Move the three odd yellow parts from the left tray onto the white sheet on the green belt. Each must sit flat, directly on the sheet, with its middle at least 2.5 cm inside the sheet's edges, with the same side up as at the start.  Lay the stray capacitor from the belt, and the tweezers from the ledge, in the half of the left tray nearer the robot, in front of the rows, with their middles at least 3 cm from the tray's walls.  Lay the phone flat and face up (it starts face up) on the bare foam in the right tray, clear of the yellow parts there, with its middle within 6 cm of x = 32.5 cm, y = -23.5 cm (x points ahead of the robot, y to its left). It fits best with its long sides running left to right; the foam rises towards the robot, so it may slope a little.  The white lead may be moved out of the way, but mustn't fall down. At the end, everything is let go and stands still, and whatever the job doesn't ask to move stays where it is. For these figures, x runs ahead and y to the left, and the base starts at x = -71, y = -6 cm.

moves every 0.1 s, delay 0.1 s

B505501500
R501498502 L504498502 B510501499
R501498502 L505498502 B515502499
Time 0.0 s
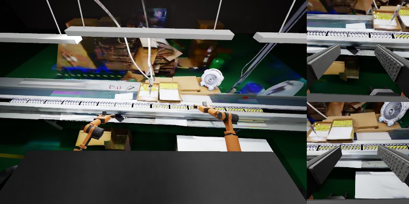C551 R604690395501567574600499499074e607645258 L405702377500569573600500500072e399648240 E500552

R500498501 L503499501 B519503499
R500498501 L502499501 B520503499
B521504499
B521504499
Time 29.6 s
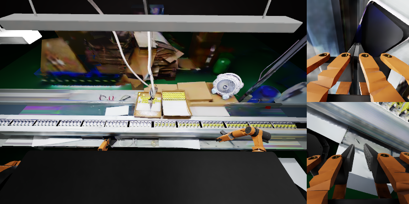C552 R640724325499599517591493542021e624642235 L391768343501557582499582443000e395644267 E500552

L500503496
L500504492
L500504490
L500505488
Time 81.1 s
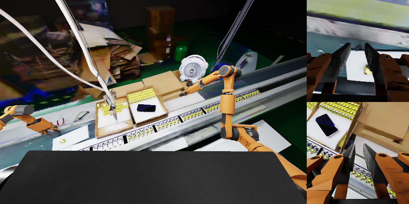C552 R555648383462587533566500575018e597625298 L309705330500600500588500548032e326600258 E500552

L500503500
L500505500
L500505500
L500504500
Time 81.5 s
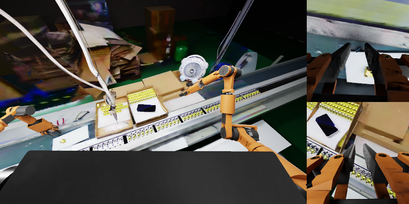C552 R555648383462587533566500575018e597625298 L309707330500600500588500548032e326601258 E500552

L500504500
L500504499
L501504498
L501504498
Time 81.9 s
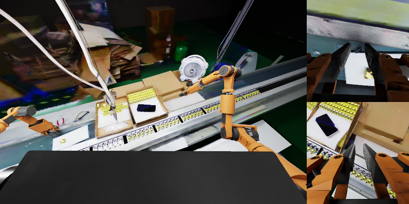C552 R555648383462587533566500575018e597625298 L309708331500600500588500548032e327602258 E500552

L501504497
L502504497
L501505498
L500505499
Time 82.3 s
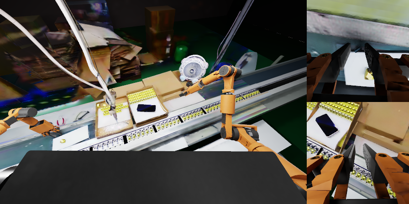C552 R555648383462587533566500575018e597625298 L310709329500600500588500548032e327602258 E500552

L500504500
L500504500
L500502500
hold
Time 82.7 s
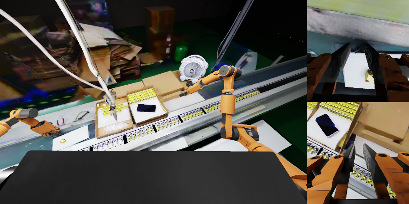C552 R555648383462587533566500575018e597625298 L310711329500600500588500548032e328603258 E500552

L499500500500500500495
L499501500500500500495
L500501500500500500492
L500500500500500500492
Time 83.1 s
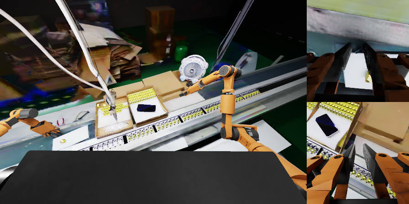C552 R555648383462587533566500575018e597625298 L310711329500600500588500548024e328603258 E500552

L500500500500500500492
L500500500500500500492
L500500500500500500492
L500501500500500500492
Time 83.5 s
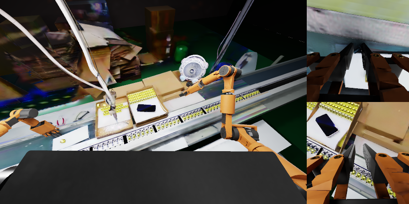C552 R555648383462587533566500575018e597625298 L310711329500600500588500548018e328603258 E500552

L500500500500500500495
L500500500500500500495
L500501500500500500506
hold
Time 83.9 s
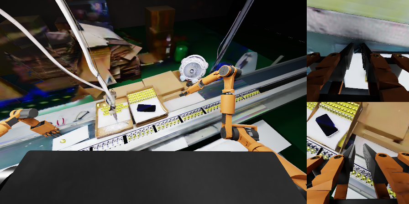C552 R555648383462587533566500575018e597625298 L310711329500600500588500548018e328603258 E500552

hold
hold
L499497503
L498494507
L498490506
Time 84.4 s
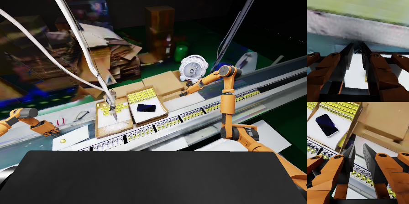C552 R555648383462587533566500575018e597625298 L310710330500600500588500548018e327602259 E500552

L498487503
L502484502
L504482501
L512483502500502500500
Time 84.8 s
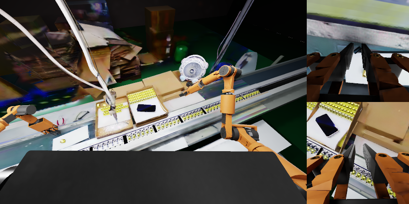C552 R555648383462587533566500575018e597626298 L311704332500600500588500547018e326600259 E500552

L518484504500504500500
L528479506501505499500
L536475507501505499500
L539474507500506499500
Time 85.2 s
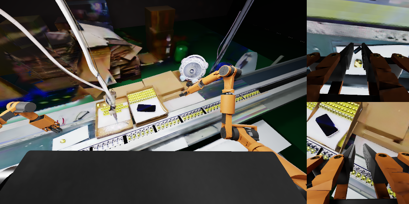C552 R555648383462587533566500575018e597626298 L323695334501600501591499542018e324598258 E500552

L540472508501507499500
L540472509501507499500
L540472508501507499500
L540471509501506499500
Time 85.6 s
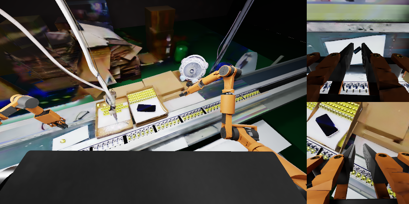C552 R555648383462587533566500575018e597625298 L340683337503600502594497533018e324596260 E500552

L540472509501506499500
L541471510501507499500
L541472510501507499500
L524483507501504499500
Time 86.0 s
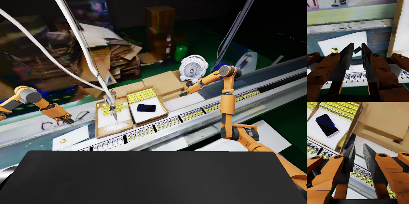C552 R555648383462587533566500575018e597625298 L357671340504600502597495524018e325595266 E500552

L506495503
hold
hold
L509505502500502500500e503503504
L532516509501509498500e509510513
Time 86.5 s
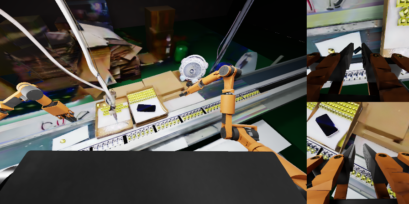C552 R555648383462587533566500575018e597625298 L360670341505600503598495522018e328597270 E500552

L559527515502519496500e518517524
L578530519504525495500e524519532
L585526518505526495500e527517535
L576518513505523496500e526512532
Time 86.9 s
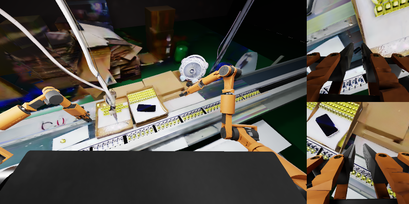C552 R555648383462587533566500575018e597625298 L390682347512599504599488489018e335602279 E500552

L550509508504516498500e517507521
L519503504502506500500e507503509
L503501502
hold
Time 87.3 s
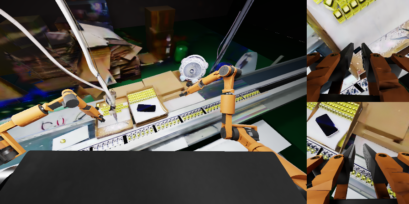C552 R555648383462587533566500575018e597626298 L403685349515599506596487474018e340605286 E500552

hold
hold
L500504500
L501509501
L502512501
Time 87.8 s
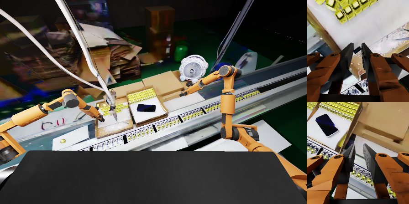C552 R555648383462587533566500575018e597626298 L402686350514599506596488475018e341605285 E500552

L502512500
L502511501500501499500
L502511501
L502511500
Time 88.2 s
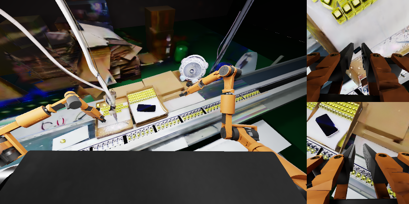C552 R555648383462587533566500575018e597626298 L403691350515599506596487475018e342607285 E500552

L502512500
L501507501
L501502500
L500500500500500500514
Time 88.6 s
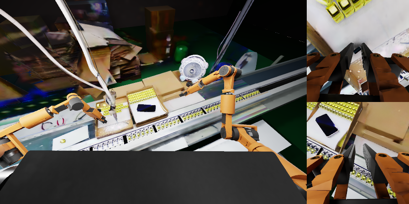C552 R555648383462587533566500575018e597626298 L403693350515599506596487475018e343608285 E500552

L500500500500500500513
L500501500500500500510
hold
hold
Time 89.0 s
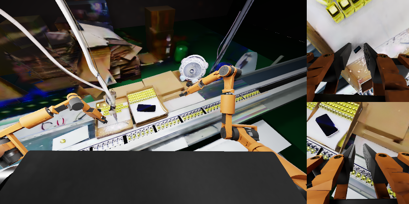C552 R555648383462587533566500575018e597626298 L403693350515599506596487475028e342608285 E500552

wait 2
L499489499
L497478499
L496478503499499500507
L495482506499497500507
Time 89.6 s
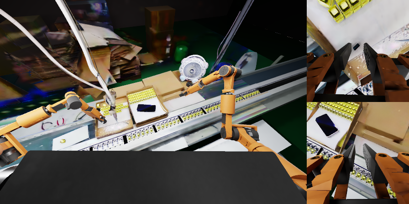C552 R555648383462587533566500575018e597626298 L403687350515599505596487475031e342606286 E500552

L494483515500493500506
L494484521500490500500
L491479529499486501500
L491476534499484501500
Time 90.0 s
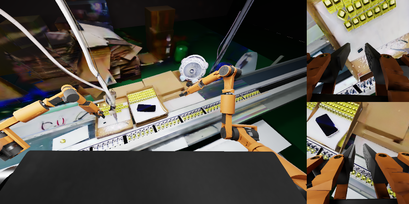C552 R555648383462587533566500575018e597626298 L399680358513599506599487490034e343603291 E500552

L491474536499484500500
L491475535499484500500
L495485521500491500500
L500495506
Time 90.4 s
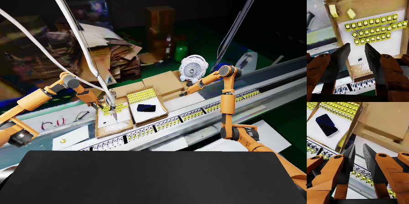C552 R555648383462587533566500575018e597625298 L396670372512599509599487510034e347599298 E500552

hold
hold
L499503504500497500500e502501502
L497508514499489500500e508502507
L495514524498481500500e515502513
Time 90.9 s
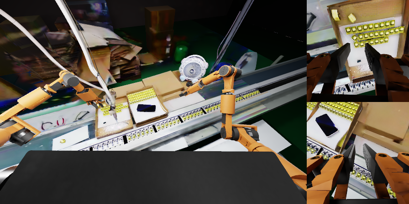C552 R555648383462587533566500575018e597625298 L395673373511599508598488518034e350599300 E500552

L494519532498475500500e520503516
L492522534498472500500e524502518
L491522531498472501500e524501518
L492519526499474501500e523500516
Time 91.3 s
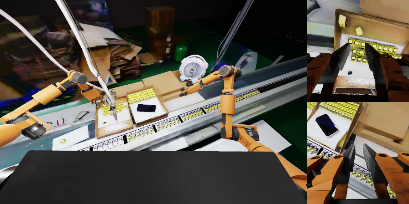C552 R555648383462587533566500575018e597625298 L391683388507599509579490560034e359600307 E500552

L494515518499480501500e518500512
L497510511499489501500e512499509
L500503505500496500500e505499504
hold
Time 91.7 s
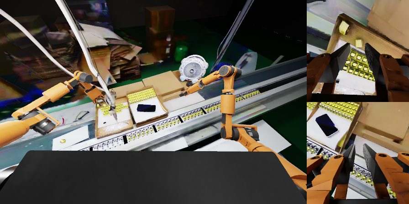C552 R555648383462587533566500575018e597625298 L390686392504600508570491571034e364600311 E500552

hold
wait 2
L499502501
L498504502
L498505503
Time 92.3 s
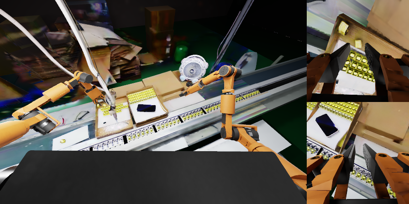C552 R555648383462587533566500575018e597625298 L390687392504600508569491572034e364600311 E500552

L500503502
L500503501
L499505502
L499505502500500501500
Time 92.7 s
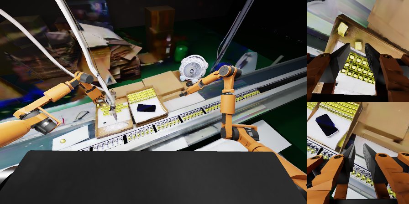C552 R555648383462587533566500575018e597625298 L389689393504600508569491571034e365600311 E500552

L500505501
L500505501
L500504501
L500504501
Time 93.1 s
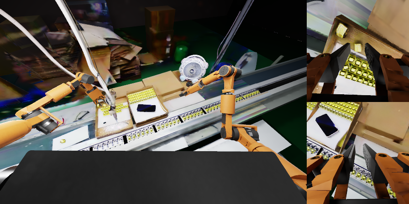C552 R555648383462587533566500575018e597625298 L389690393504600509569491572034e366600312 E500552

L500505500
L500506500
L500506500
L500505500
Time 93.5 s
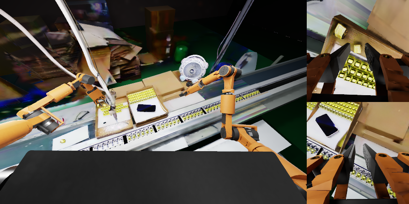C552 R555648383462587533566500575018e597625298 L389692394504600509569491572034e367601312 E500552

L500505501
L500505501
L501505500
L501505501
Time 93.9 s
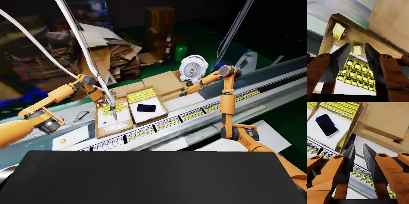C552 R555648383462587533566500575018e597625298 L389694394504600509569491572034e368601312 E500552

L500506500
L500503500
hold
L500501500500500500495
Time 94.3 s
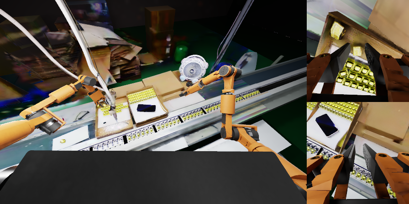C552 R555648383462587533566500575018e597625298 L390695394504600509569491572034e369602312 E500552

L500500500500500500495
L500500500500500500495
L500501500500500500492
L500500500500500500492
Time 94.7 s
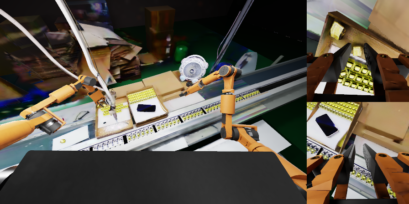C552 R555648383462587533566500575018e597625298 L390695394504600509569491572027e369602312 E500552

L500500500500500500492
L500501500500500500492
L500500500500500500495
L500500500500500500495
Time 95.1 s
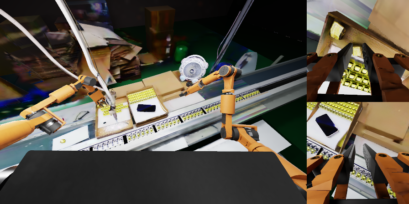C552 R555648383462587533566500575018e597625298 L390695394504600509569491572022e369602312 E500552

L500500500500500500506
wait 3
L500490499
L499479498
L497479496500501500500
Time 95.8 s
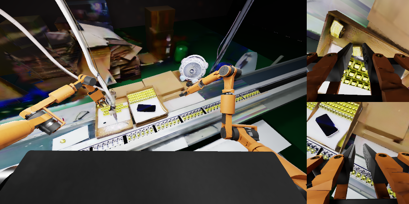C552 R555648383462587533566500575018e597626298 L390691393503600509570491571022e366601311 E500552

L495482494500503500500
L491484488500506500500
L488484484500508500500
L482481476500510500500
